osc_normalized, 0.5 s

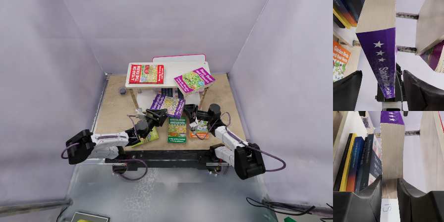R 255 -101 225, 23 97 -7, 12 4 99, 20. L 224 13 216, 86 -50 -10, 12 1 99, 64. Camera -176 -3 952, 49 1 -87, 0 -100 -1

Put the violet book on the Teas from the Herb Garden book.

[0.000, 0.000, 0.000, 0.000, 0.000, 0.000, 1.00, -0.001, -0.002, 0.001, 0.002, 0.008, -0.008, 0.00]
